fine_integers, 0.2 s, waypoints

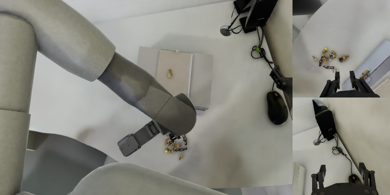R 474 -234 226, 82 10 -57, 12 -99 -1, 72. L 254 21 101, 2 0 -100, 65 76 1, 23. Camera 126 37 917, 23 8 -97, 32 -95 0
47356,-23418,22554,-27215,-1497,-14234,7238,25436,2083,10079,10773,29284,116,2282

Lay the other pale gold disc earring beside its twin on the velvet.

47356,-23418,22554,-27215,-1497,-14234,7240,21933,1584,6863,13608,28282,84,2190
